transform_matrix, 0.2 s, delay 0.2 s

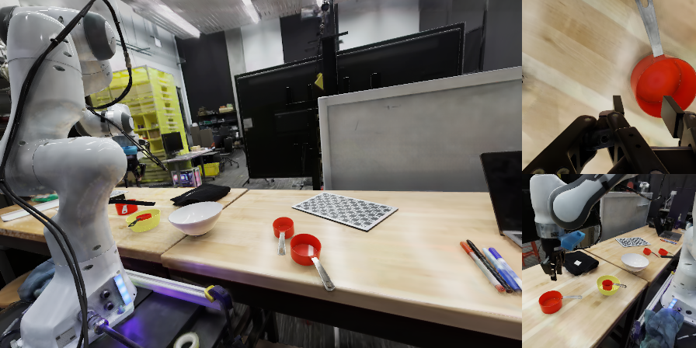R 434 378 129, -4 5 -100, -49 87 6, 42. Camera -275 -558 339, 90 38 -23, 36 -92 -13
matrix: -0.871 -0.489 -0.036 0.434 -0.491 0.870 0.052 0.378 0.006 0.063 -0.998 0.129; gripper: 0.042

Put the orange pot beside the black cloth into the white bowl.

matrix: -0.877 -0.479 -0.030 0.442 -0.480 0.876 0.051 0.392 0.002 0.059 -0.998 0.122
